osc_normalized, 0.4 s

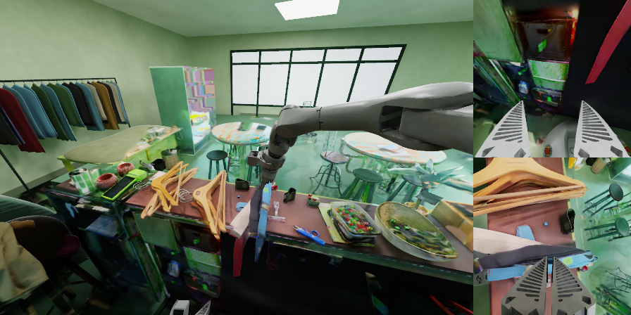R 530 -91 109, 35 11 -93, 89 -35 30, 10. L 213 204 -231, 76 0 -65, -1 -100 -1, 119. Base. Camera -106 27 597, 89 0 -46, 0 -100 0

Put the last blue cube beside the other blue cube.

[0.220, 0.439, -0.189, 0.023, -0.108, 0.060, 1.00, 0.000, 0.000, 0.000, 0.000, 0.000, 0.000, -0.98, 0.000, 0.000, 0.000]
